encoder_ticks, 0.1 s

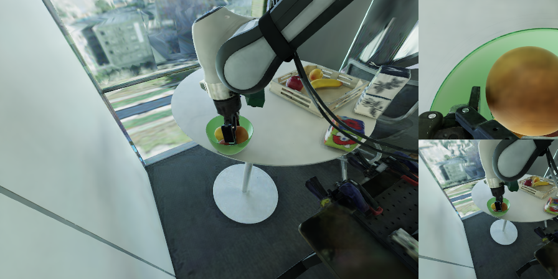R joints 19 29 17 -109 -13 125 -7, 485 314 48, -13 -15 -98, -77 64 0, 81. Camera 153 539 448, 65 -26 -71, -44 -90 -8
2260,2382,2237,809,1896,3473,1963,81

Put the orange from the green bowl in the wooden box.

2259,2375,2237,787,1893,3501,1967,80
